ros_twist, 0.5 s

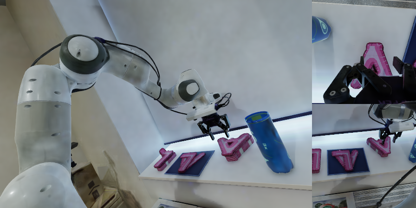R 617 -63 129, 0 -1 -100, -18 98 -1, 67. Camera 39 -464 421, 63 78 -2, 69 -57 -45

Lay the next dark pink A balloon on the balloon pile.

twist: {linear: {x: -0.015, y: -0.002, z: -0.047}, angular: {x: 0.00, y: 0.00, z: 0.00}}
gripper: {position: 0.066}
